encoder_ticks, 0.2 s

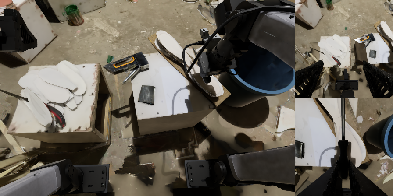R joints 3 93 71 -60 0 -6, 317 -213 106, 14 0 -99, 15 -99 2, 24. L joints 13 76 98 -84 7 10, 274 274 307, 47 -1 -88, 1 -100 1, 94. Camera 43 7 545, 39 -3 -92, -4 -100 2
2087,3106,2860,1364,2050,1980,24,2193,2918,3168,1094,2123,2159,94

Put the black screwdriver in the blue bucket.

2014,3130,2873,1377,2077,1961,17,2193,2918,3168,1094,2123,2159,94
